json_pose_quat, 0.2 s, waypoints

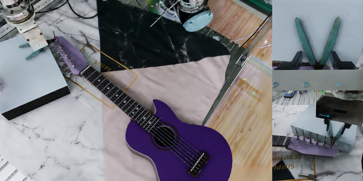R 563 -238 81, -6 2 -100, -32 -95 0, 51. Camera 795 335 758, -40 -24 -88, -61 79 6
{"arm": {"position": [0.563, -0.238, 0.081], "rotation": [0.005, -0.987, 0.160, 0.031], "gripper": 0.051}}

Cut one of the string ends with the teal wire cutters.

{"arm": {"position": [0.562, -0.239, 0.079], "rotation": [0.006, -0.987, 0.159, 0.023], "gripper": 0.020}}
